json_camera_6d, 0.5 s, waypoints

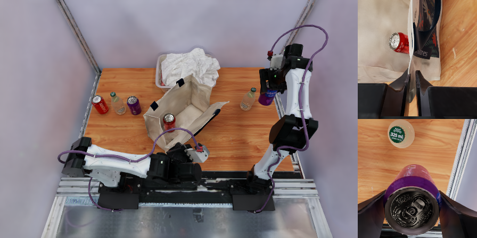R 421 -133 911, 1 6 100, 99 -12 0, 66. L 3 110 815, 31 -52 79, 54 78 31, 7. Camera 970, -2 -50 -87
{"right": {"position": [0.421, -0.133, 0.911], "rotation": [-0.119, -0.991, 0.058, 0.993, -0.119, -0.001], "gripper": 0.066}, "left": {"position": [0.003, 0.110, 0.815], "rotation": [0.784, -0.330, -0.526, 0.537, 0.785, 0.309], "gripper": 0.007}}

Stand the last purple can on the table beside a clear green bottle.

{"right": {"position": [0.491, -0.145, 1.022], "rotation": [-0.061, -0.996, -0.061, 0.998, -0.061, 0.000], "gripper": 0.025}, "left": {"position": [0.003, 0.110, 0.815], "rotation": [0.785, -0.329, -0.524, 0.536, 0.785, 0.310], "gripper": 0.000}}
